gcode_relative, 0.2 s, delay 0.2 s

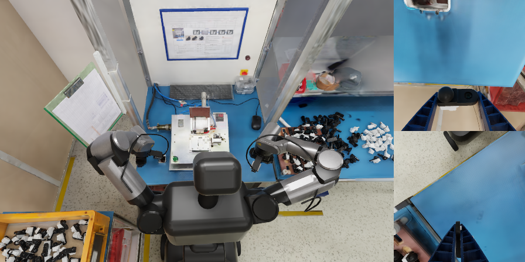R 268 -321 94, -6 -9 -99, 52 85 -11, 6. L 318 346 50, -1 21 -98, -100 -4 0, 53. Camera -161 46 1213, 50 -3 -87, -5 -100 0

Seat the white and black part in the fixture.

T1 G91 G1 X0.0 Y0.0 Z0.0 A0.0 B0.0 C0.0 S0.0
T2 G91 G1 X6.9 Y7.6 Z15.5 A-1.5 B-2.4 C2.2 S13.1
